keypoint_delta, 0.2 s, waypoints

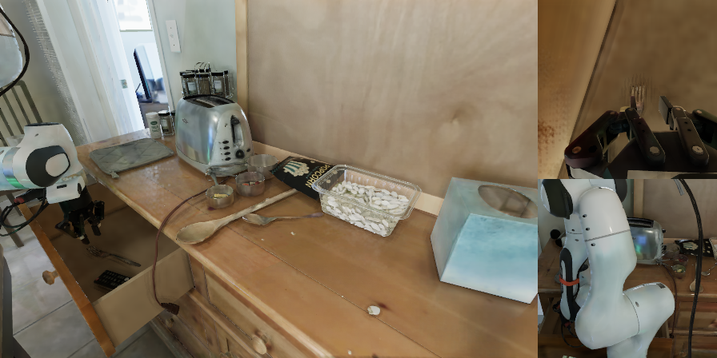R -544 525 605, 0 100 -2, 29 2 96, 36. Camera 339, -1 48 88, 100 1 0

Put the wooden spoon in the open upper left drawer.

R465407492495501509503500496
